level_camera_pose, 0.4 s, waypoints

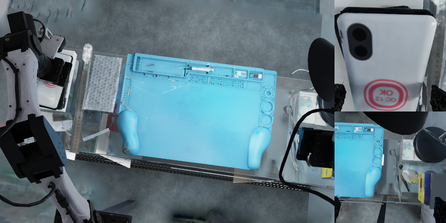R 327 819 99, 5 88 48, 99 0 -10, 94. L -321 1069 300, 2 100 2, 97 -1 -25, 87. Camera 1142, 0 98 18, 100 0 0
R582705275505588548599500490094 L420767325502600502597499475087

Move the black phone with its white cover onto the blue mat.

L419769325502600504597499475086
